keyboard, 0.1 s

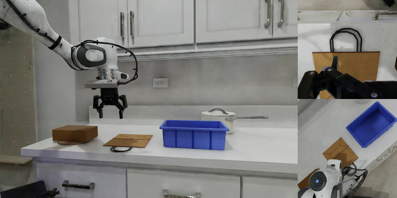R -171 123 792, 2 100 9, -98 0 20, 87. Camera 267, 0 5 100, 100 2 0

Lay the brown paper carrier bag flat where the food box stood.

esc
